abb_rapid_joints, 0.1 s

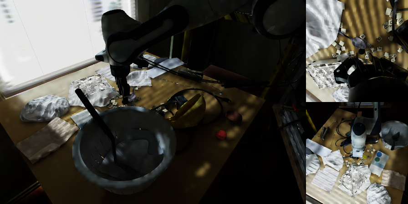R joints -5 62 -4 -60 3 122 -49, 762 -95 42, -2 0 -100, -67 74 1, 46. Camera 466 484 534, 20 -74 -64, -96 -28 2
MoveAbsJ [-4.7,62.4,-4.0,-60.5,2.9,122.2,-49.5], vmax, fine, tool0;
g_MoveTo 46.2;

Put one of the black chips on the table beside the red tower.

MoveAbsJ [-4.8,63.6,-4.1,-60.5,2.9,123.9,-49.5], vmax, fine, tool0;
g_MoveTo 45.9;
